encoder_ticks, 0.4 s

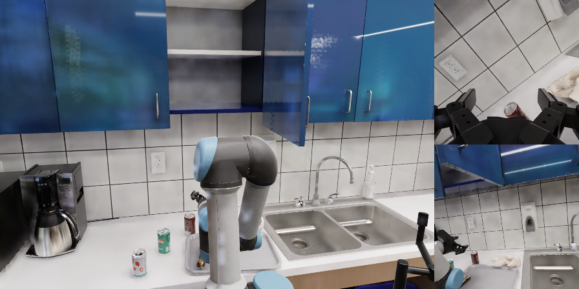R joints -179 -79 145 -236 -99 37, 495 108 265, 98 -13 -17, -21 -80 -56, 85. Camera -686 313 784, 95 -20 -22, -21 -98 0
17,1149,3699,-642,921,2464,85

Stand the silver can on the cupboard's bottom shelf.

214,1192,3686,-509,949,2258,85
